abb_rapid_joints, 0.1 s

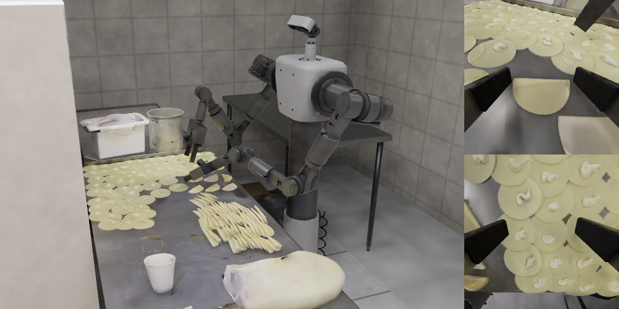R joints 121 -71 -81 -115 22 130 2, 406 -425 62, 29 1 -96, -1 -100 -1, 94. L joints -101 -116 162 -70 8 41 -17, 425 -278 20, 35 -76 -54, -89 -46 7, 90. Camera 942 1679 862, -32 -88 -34, -94 34 0
T_ROB_R: MoveAbsJ [120.9,-71.0,-81.5,-114.7,22.0,130.3,2.1], vmax, fine, tool0;
T_ROB_R: g_MoveTo 94.0;
T_ROB_L: MoveAbsJ [-101.5,-115.9,161.6,-69.9,7.6,41.5,-17.5], vmax, fine, tool0;
T_ROB_L: g_MoveTo 89.9;

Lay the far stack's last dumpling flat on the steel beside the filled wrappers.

T_ROB_L: MoveAbsJ [-101.5,-115.9,161.6,-69.9,7.6,41.4,-17.4], vmax, fine, tool0;
T_ROB_L: g_MoveTo 94.0;
